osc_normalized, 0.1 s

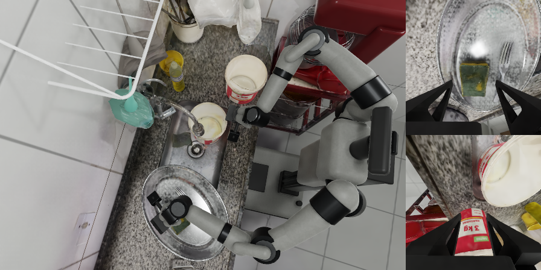R 352 -133 121, 9 -27 -96, 99 -4 10, 51. L 530 333 97, 4 -3 -100, -60 -80 0, 89. Camera 401 246 1197, 7 -24 -97, -97 -22 -1

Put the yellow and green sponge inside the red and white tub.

[-0.084, -0.077, 0.098, -0.001, -0.031, 0.000, -0.66, -0.002, 0.009, -0.004, -0.001, -0.001, 0.006, -0.99]
